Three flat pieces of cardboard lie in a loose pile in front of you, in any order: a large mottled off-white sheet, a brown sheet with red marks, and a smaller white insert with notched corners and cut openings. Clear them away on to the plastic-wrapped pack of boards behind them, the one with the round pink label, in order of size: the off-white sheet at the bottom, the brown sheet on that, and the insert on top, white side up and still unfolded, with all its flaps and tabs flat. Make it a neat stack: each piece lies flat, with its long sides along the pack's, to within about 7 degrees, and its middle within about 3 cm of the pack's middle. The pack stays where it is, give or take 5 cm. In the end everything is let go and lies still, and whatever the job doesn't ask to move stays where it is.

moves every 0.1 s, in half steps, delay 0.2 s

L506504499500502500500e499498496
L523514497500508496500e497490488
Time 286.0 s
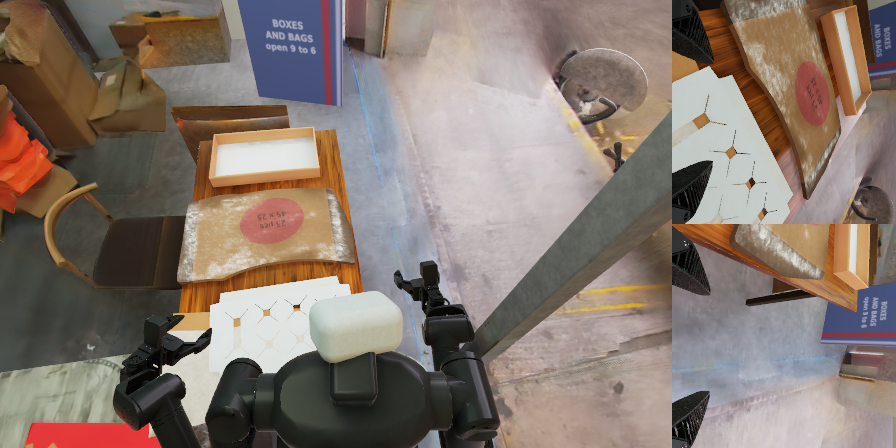C557 R562812406489555583599499514093e571776270 L393783350532560574591502460092e426763240

L547530492499516490500e495480473
L566544484498520486500e491468461
L584550474498524480500e490456450
L596550459501522474500e489446444
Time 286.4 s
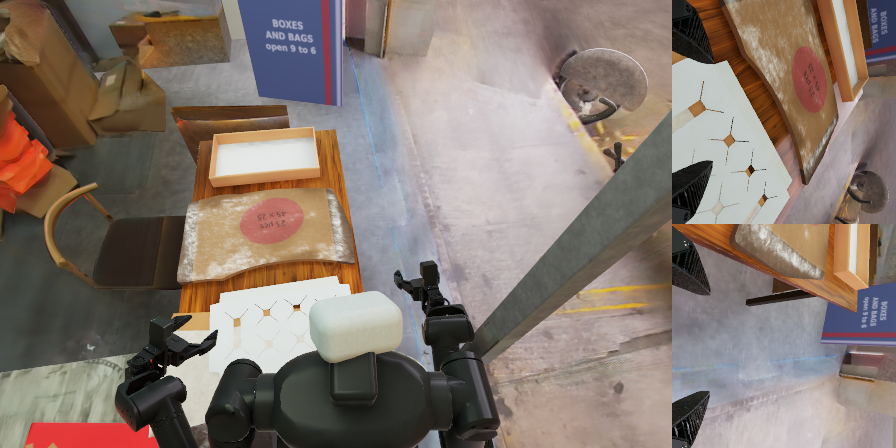C557 R562812406489555583599499514093e571776270 L404788349545555570586496449092e425758234

L595546447502516466500e489436440
L586538438501506460500e489428440
L565530431499496458500e487420444
L541524426497484459500e486414448
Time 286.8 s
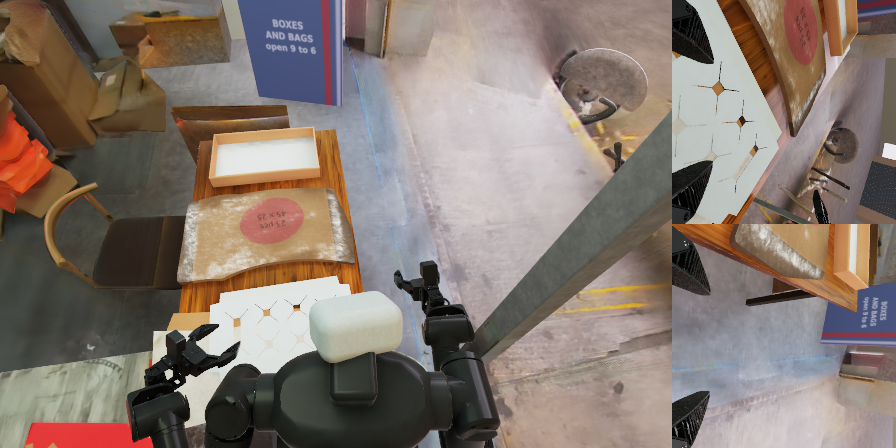C557 R562812406489555583599499514093e571776270 L421794341561541568578481441092e423748224

L514524423495472461500e488410452
L486526420492464465500e489410460
L460532414487458472500e490414469
L442534412482456480500e491420477
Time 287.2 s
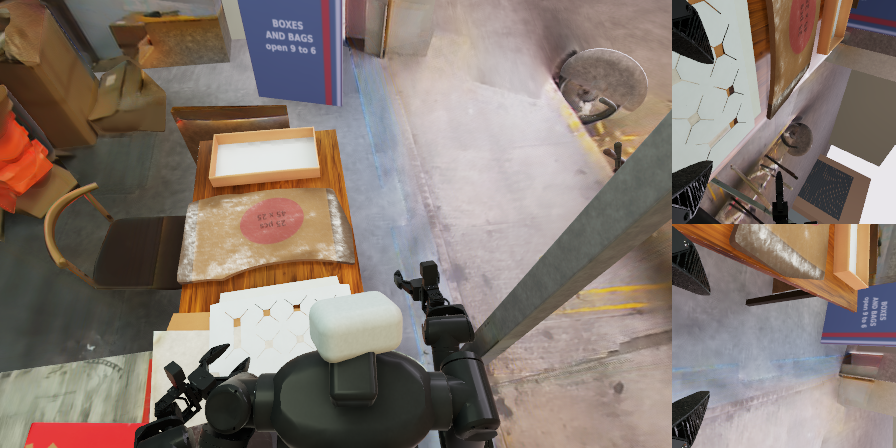C557 R562812406489555583599499514093e571776270 L423796328556523579579459455092e421731215

L434536413482458486500e492428483
L437532420483464490500e493442489
L452526432487472494500e495456493
L471516456490482499500e497472496
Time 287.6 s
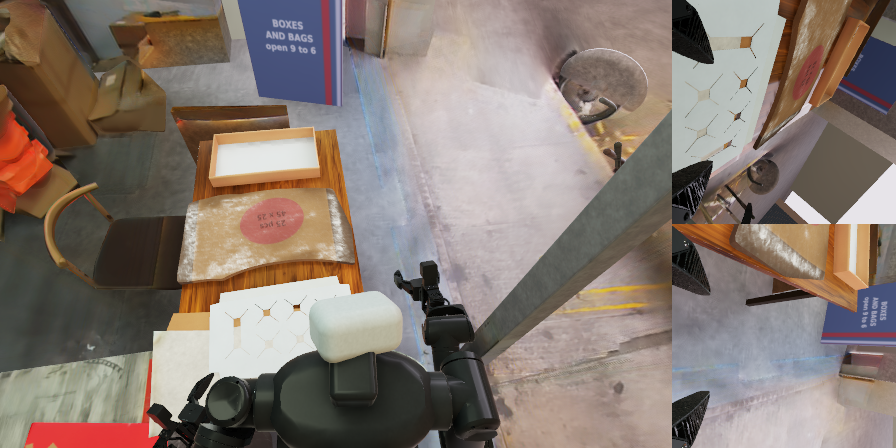C557 R562812406489555583599499514093e571776270 L409802311531527591583446488092e419717211

L490510481496494500500e498488500
L499502496
hold
hold
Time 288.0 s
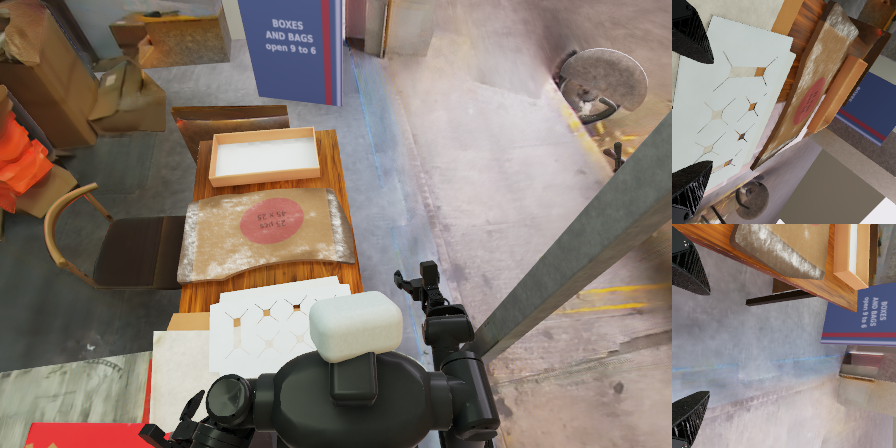C557 R562812406489555583599499514093e571776270 L406804307527530592583445494092e419713211

hold
L502502498500498496500e500502500
L507512493500492486500e502510500
L514526486501486472500e506524503
L523538477503482460500e507538505
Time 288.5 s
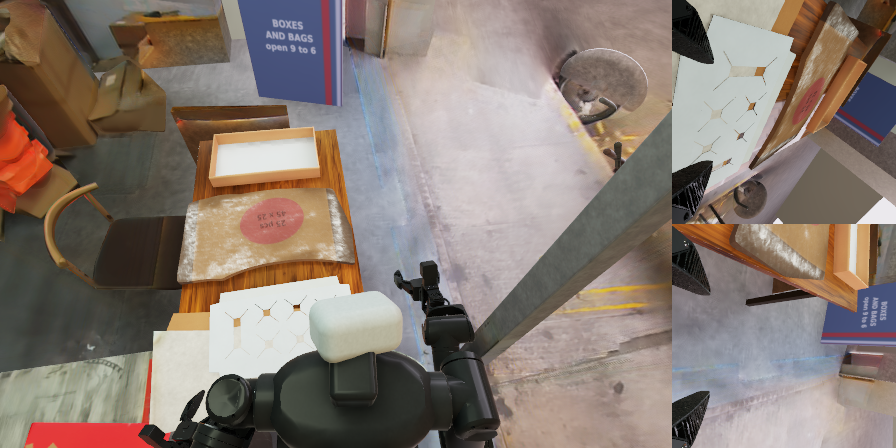C557 R562812406489555583599499514093e571776270 L407805306525527593579439497092e419716211

L528550471506476452500e509546507
L532556468507472446500e511554509
L539560464507470442500e513556512
L539560462507470442500e514556514
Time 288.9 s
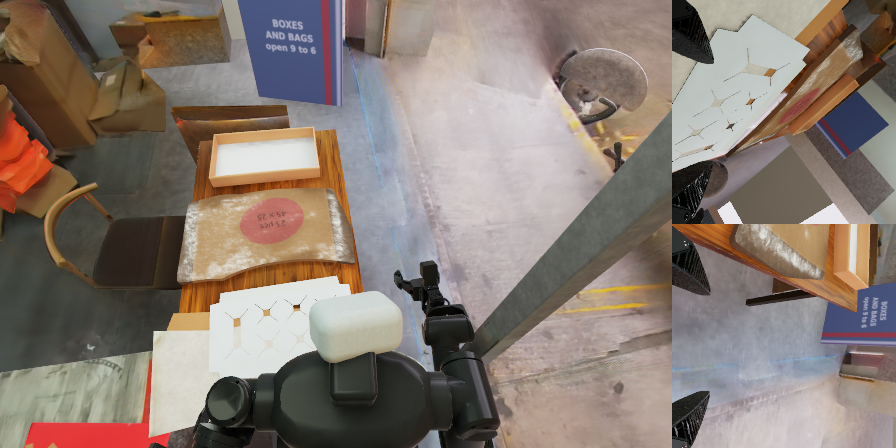C557 R562812406489555583599499514093e571776270 L411814301514515598553415505092e421724212

L539560462507468446500e514556516
L533558462506468452500e514554518
L535554460505472458500e514550520
L527548463504476466500e512544520
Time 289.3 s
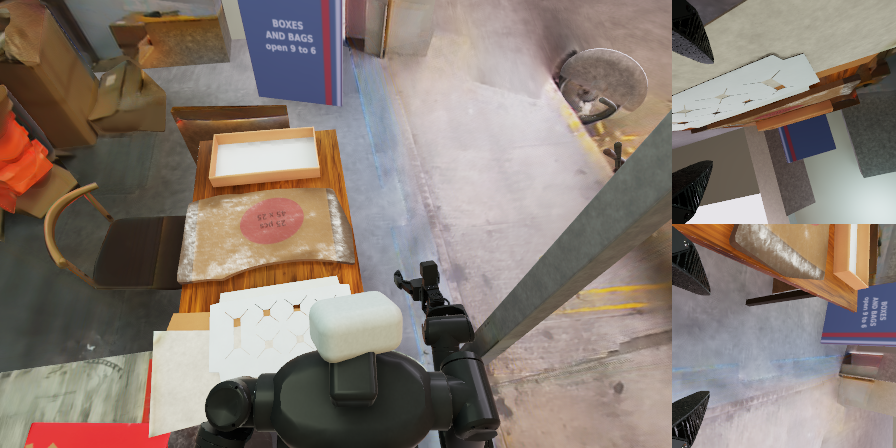C557 R562812406489555583599499514093e571776270 L417824293494507600518402508092e423734215

L522540468503480474500e510538517
L515530476502484482500e508528513
L512520485501490488500e505518509
L507510493e501508504
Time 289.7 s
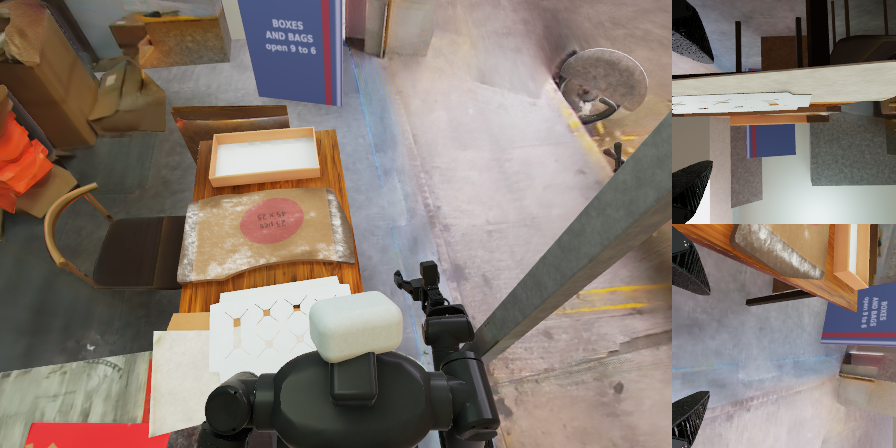C557 R562812406489555583599499514093e571776270 L420831287481507598500400507092e425740218

L504502499
hold
hold
hold
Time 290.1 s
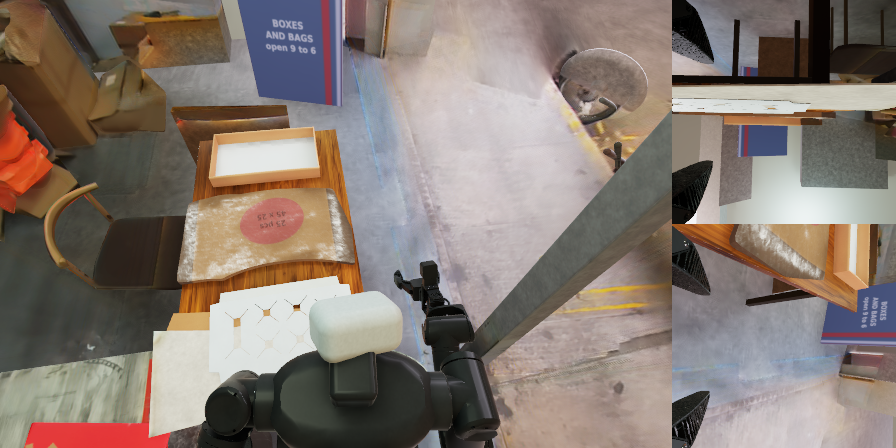C557 R562812406489555583599499514093e571776270 L420832286481507598499400507092e425743219

L499510506502500500460
L497522510504500500460
L496528514506500501460
L497528512506500501466
L497528512506500503480
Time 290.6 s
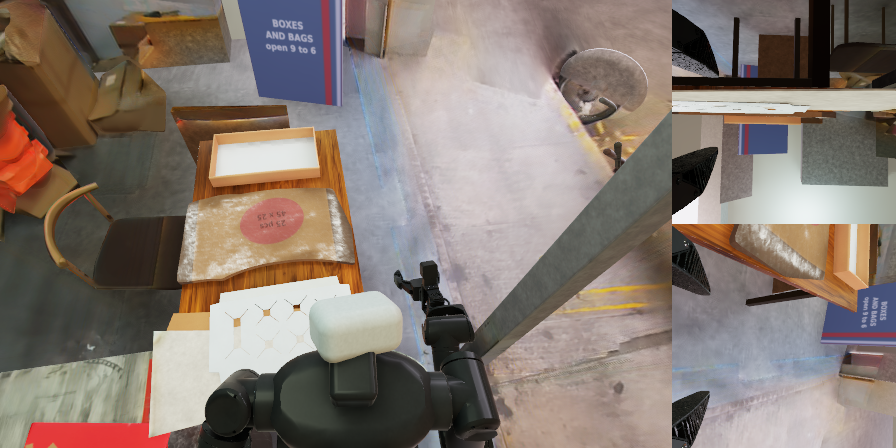C557 R562812406489555583599499514093e571776270 L420835288481504598499400504055e426746222

L497526510506500503489
L499522510
L498512514e492516517
L498504516e487506510
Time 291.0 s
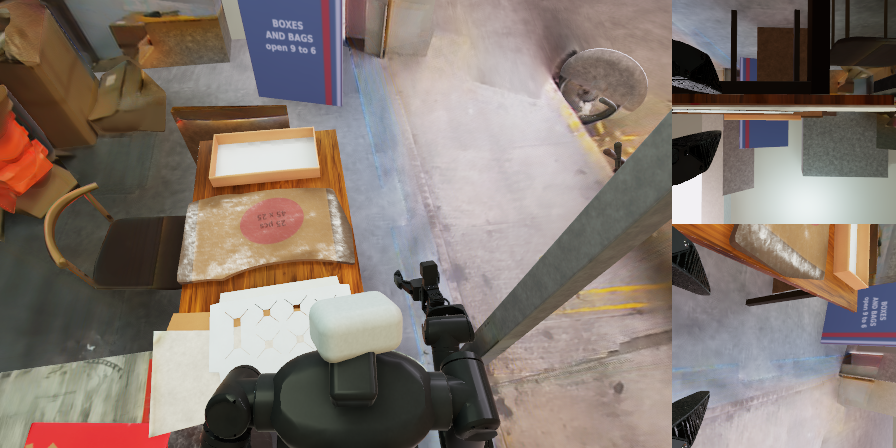C557 R562812406489555583599499514093e571776270 L419840290481500598500400501036e427753227

L502498518
L500500518
L498500516
L496500514
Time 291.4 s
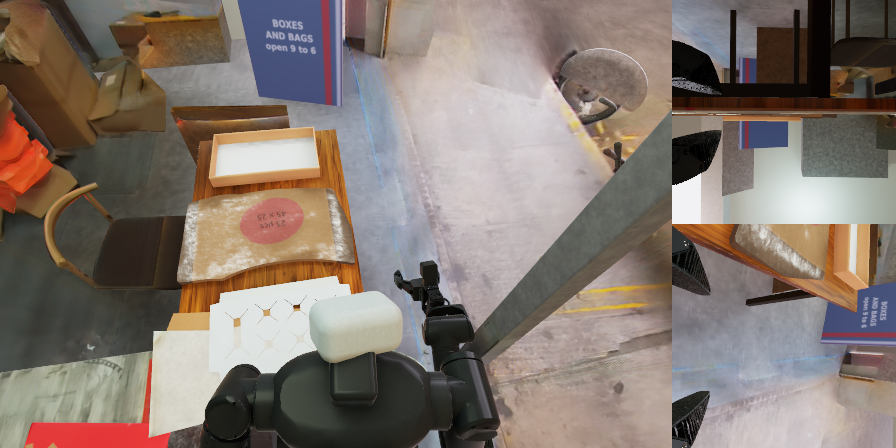C557 R562812406489555583599499514093e571776270 L418840293481501598500400501036e426754228

L496500514
L496500514
L497498512
L497498512
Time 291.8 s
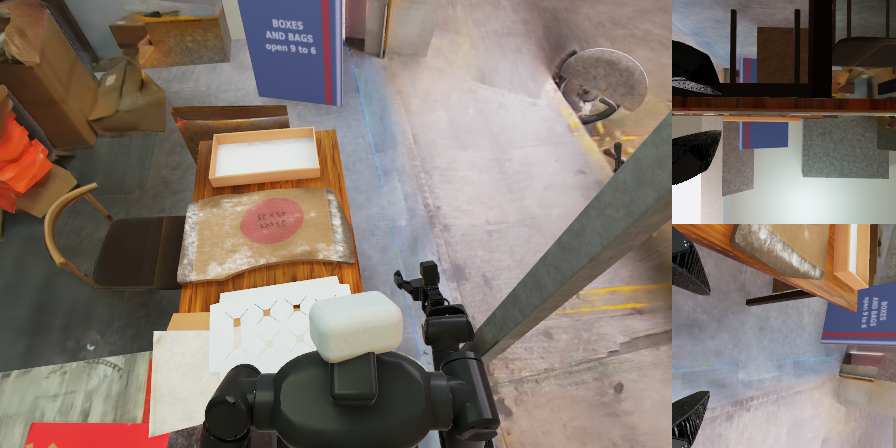C557 R562812406489555583599499514093e571776270 L418841295481501598500400501036e425754228

L497500510
L497500508
L497500510
L495500511
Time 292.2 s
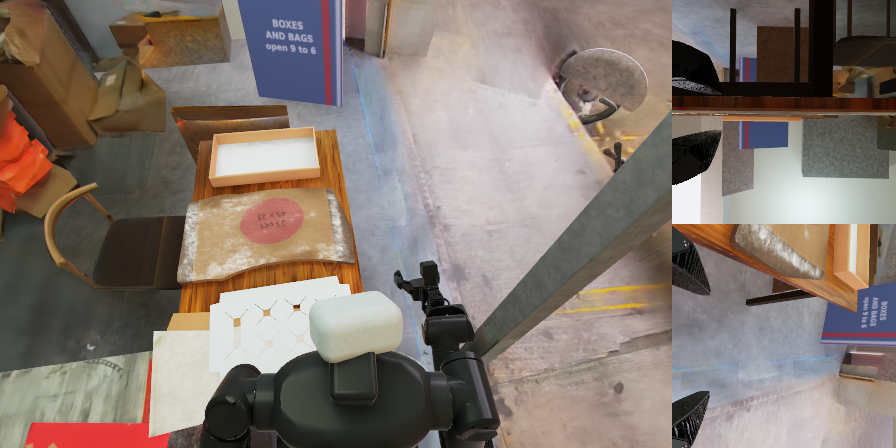C557 R562812406489555583599499514093e571776270 L418840296481501598500400501036e425754229

L495498511
L497498510
L497500508e489502509
L497500508e489504509
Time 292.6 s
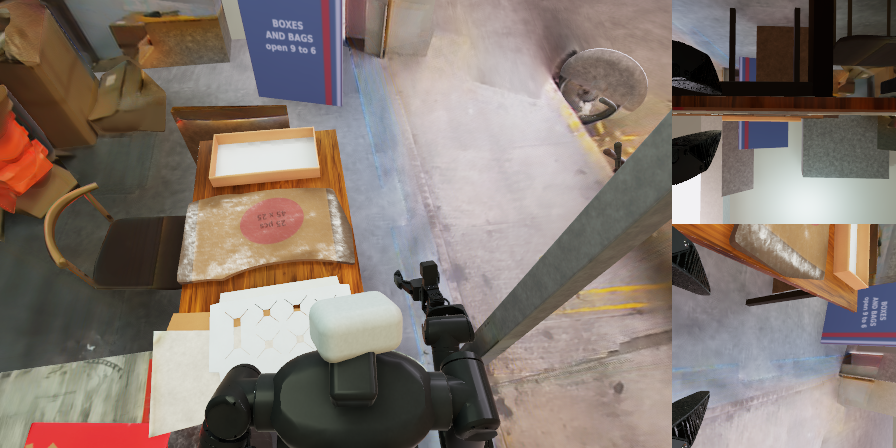C557 R562812406489555583599499514093e571776270 L417840298481500598500400501036e424754229

L503498512
L501500508
hold
hold
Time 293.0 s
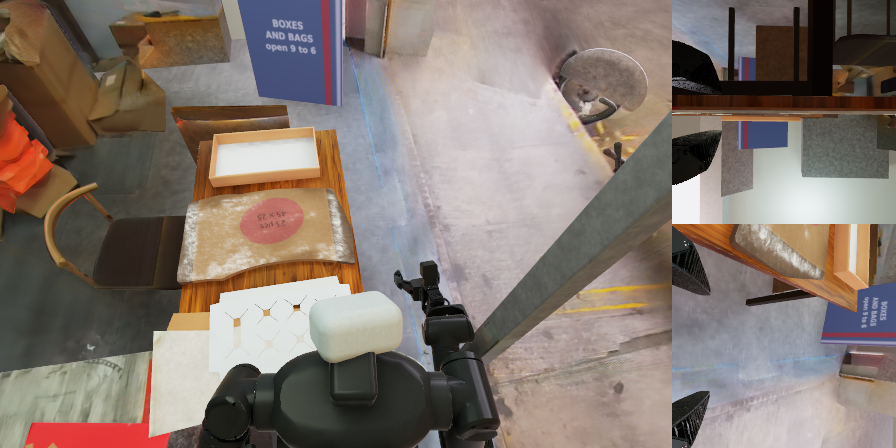C557 R562812406489555583599499514093e571776270 L417840300481500598500400500036e423754230

hold
hold
L500500500500500500464
L500500500500500500464
L500500500500500500474
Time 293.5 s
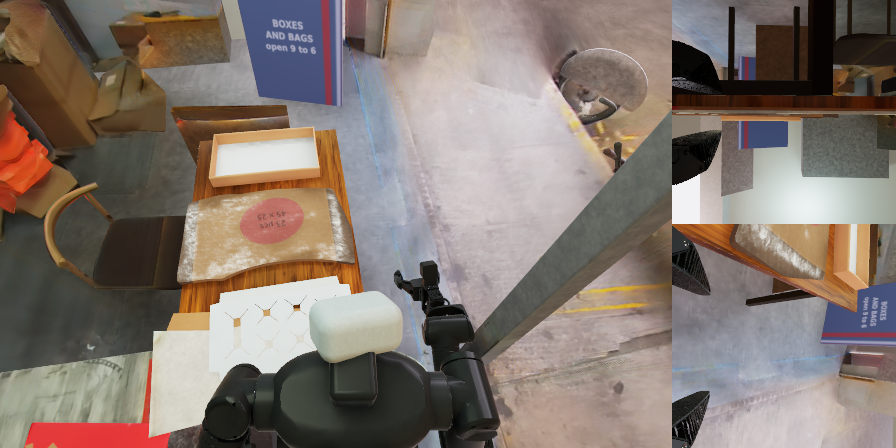C557 R562812406489555583599499514093e571776270 L417840300481500598500400500017e423754230

L500500500500500500493
hold
hold
hold
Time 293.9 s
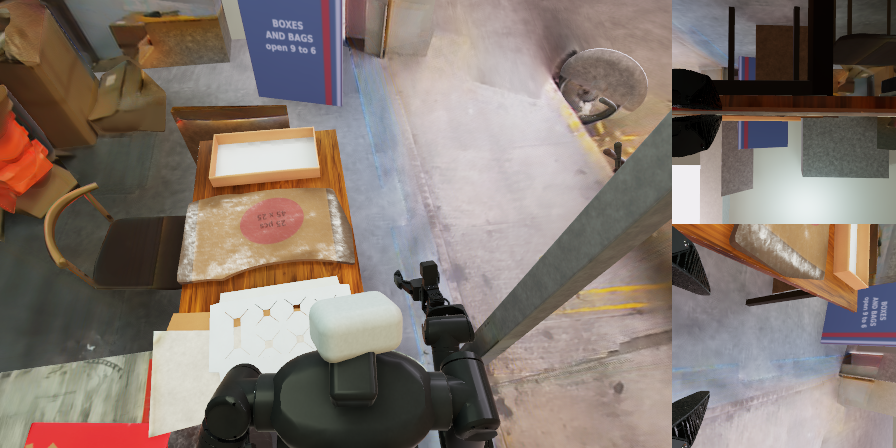C557 R562812406489555583599499514093e571776270 L417840300481500598500400500002e422753229

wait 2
L495490495
L489480491
L489482491
L485488490
L481490488
L476488483
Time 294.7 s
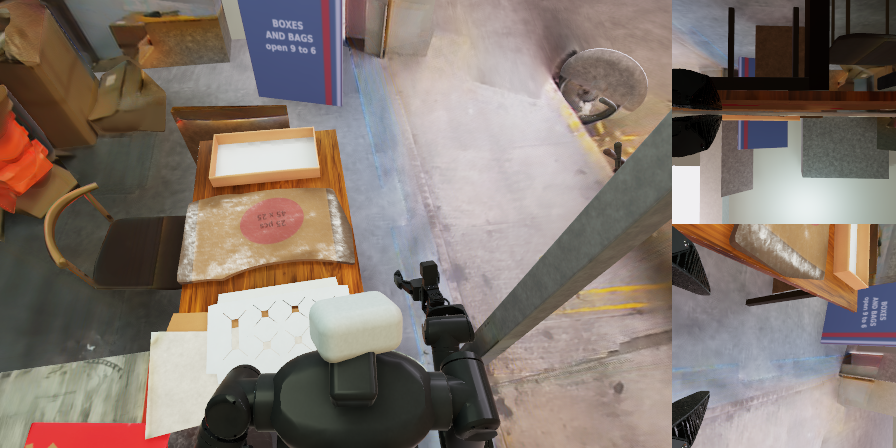C557 R562812406489555583599499514093e571776270 L415838298481501598500400501002e420751228

L476490481
L474490481
L476490481
L482492486
